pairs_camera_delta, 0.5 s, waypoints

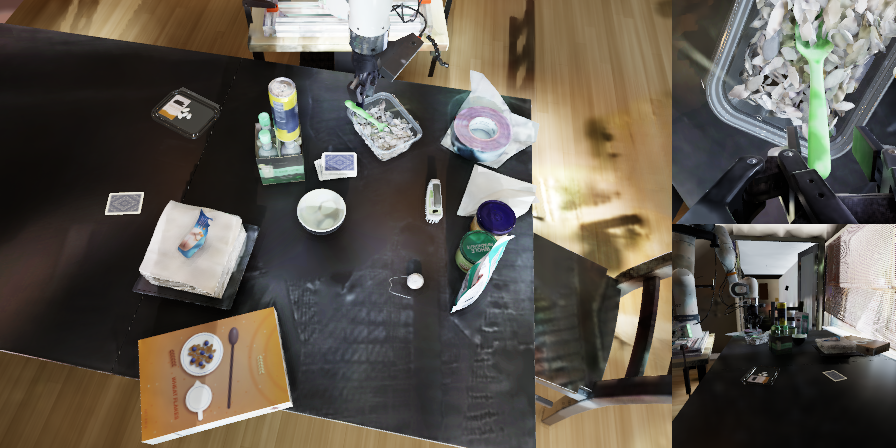R 74 -323 1102, 1 47 88, -55 74 -39, 43. Camera 950, 0 -46 -89

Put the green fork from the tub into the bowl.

position x=-2 y=+20 z=+34 rotation rx=+0.4 ry=-0.7 rz=-2.5 grip=-1
